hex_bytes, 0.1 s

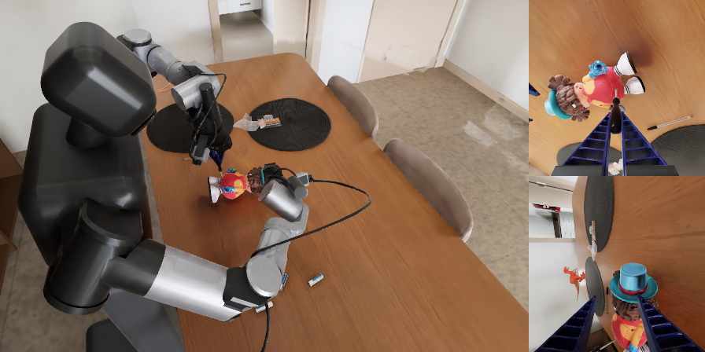R 10 805 781, -6 50 87, 16 86 -48, 56. L -159 760 809, 7 100 0, -96 7 27, 15. Camera 931, -1 72 70, 100 1 0

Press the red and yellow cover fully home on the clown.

7C37957DB78A78C7EE749800800800800800800FFF
